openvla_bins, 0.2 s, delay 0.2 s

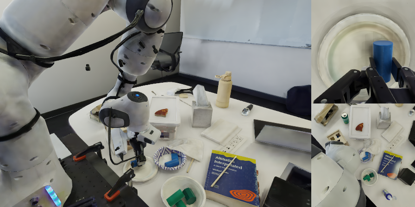R -76 260 814, -5 83 55, -33 -53 78, 29. Camera 622, -2 -90 -44

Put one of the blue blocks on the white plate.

128 128 127 127 128 128 0
